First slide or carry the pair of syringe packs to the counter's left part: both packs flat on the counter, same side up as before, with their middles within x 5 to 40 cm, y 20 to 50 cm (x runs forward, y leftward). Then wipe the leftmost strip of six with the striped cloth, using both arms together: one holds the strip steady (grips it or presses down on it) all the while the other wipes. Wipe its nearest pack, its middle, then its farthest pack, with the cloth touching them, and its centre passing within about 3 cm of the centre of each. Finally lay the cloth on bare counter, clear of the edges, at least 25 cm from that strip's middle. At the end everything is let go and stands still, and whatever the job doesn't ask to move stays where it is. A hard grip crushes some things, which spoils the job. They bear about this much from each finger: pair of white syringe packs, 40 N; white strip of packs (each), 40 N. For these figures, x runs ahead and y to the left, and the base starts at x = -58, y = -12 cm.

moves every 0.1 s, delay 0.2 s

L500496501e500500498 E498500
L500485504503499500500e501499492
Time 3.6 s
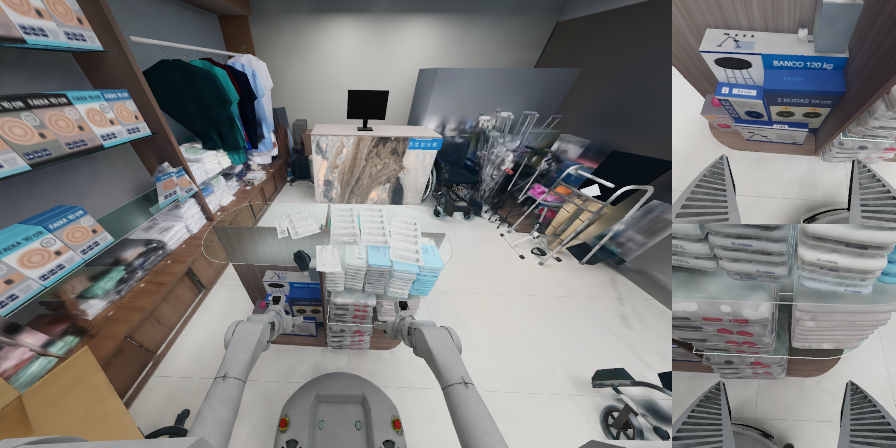C539 R559717348499588547600501500119e550608233 L446714352499587550600501500119e436608234 E500539

L499468509507498500500e502498484
L498454509510498500500e503496476
L496440509512497501500e503495471
L493430507513496501500e504493468
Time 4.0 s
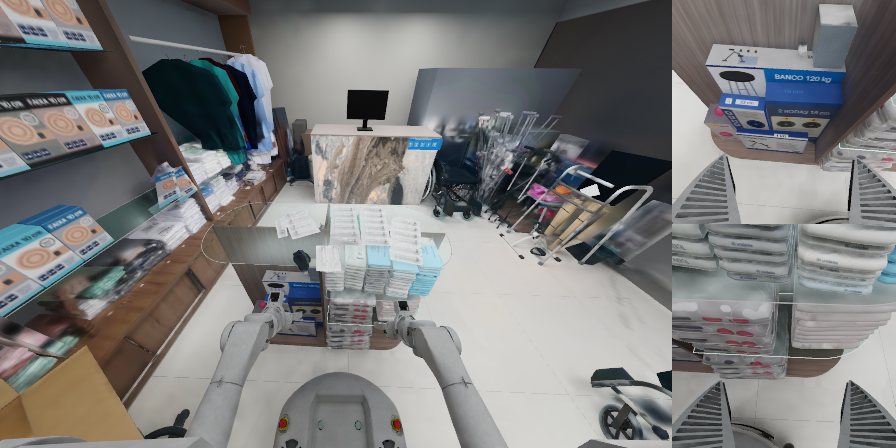C539 R559717348499588547600501500119e550608233 L446702356498582557600501502119e436607229 E500539

L494423504513496500500e504491467
L492420499513496500500e504490467
L489420496513495501500e504488467
L489425493512495501500e504488470
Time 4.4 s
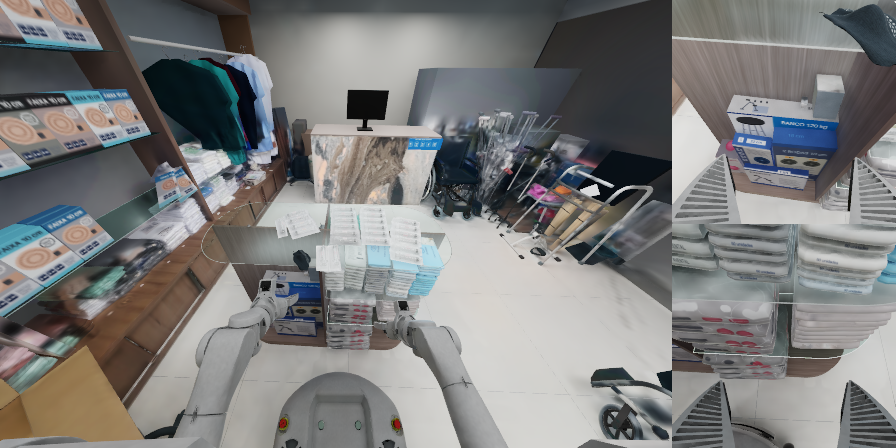C539 R559717348499588547600501500119e550608233 L443670359494570571600501507119e438604217 E500539

L491435491510496500500e504489475
L494450491507498500500e503491481
L496470494504498500500e502495489
L497488497e501498496
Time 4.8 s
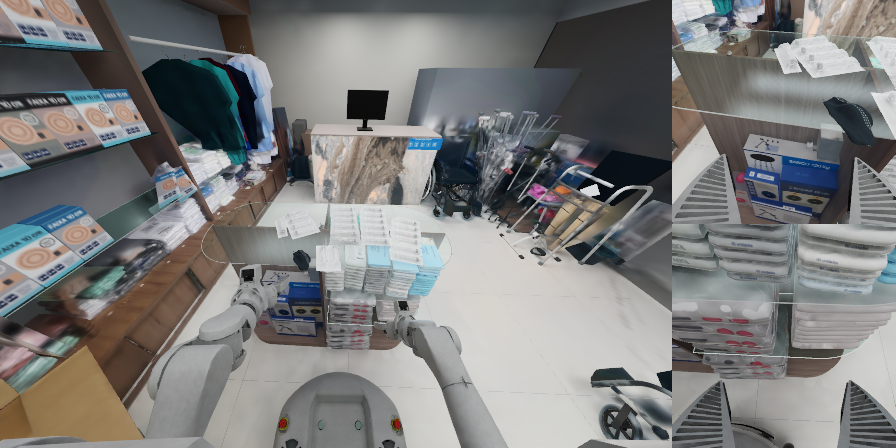C539 R559717348499588547600501500119e550608233 L440643357490558581599500513119e439601208 E500539

L499498498
hold
hold
hold
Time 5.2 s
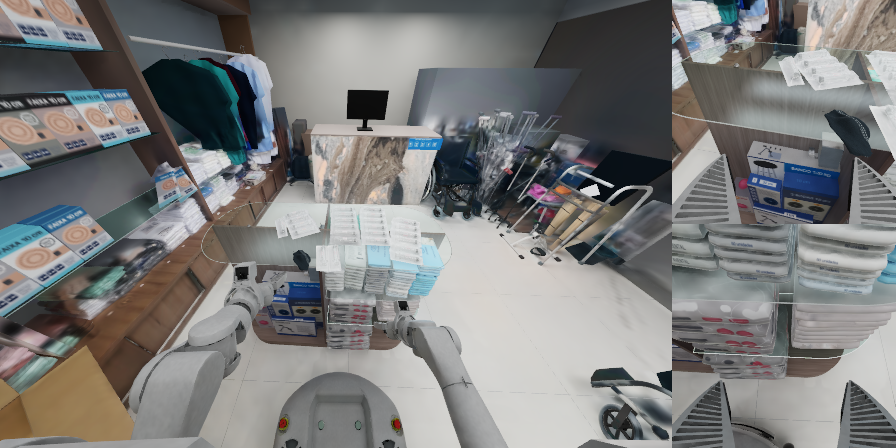C539 R559717348499588547600501500119e550608233 L439641356488557581599501514119e439600205 E500539

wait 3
R502497501e501500498
R507488503503500501500e506500493
R513475506506499502500e512499485
R518463506508497502500e517498478
R518449507511496502500e522496473
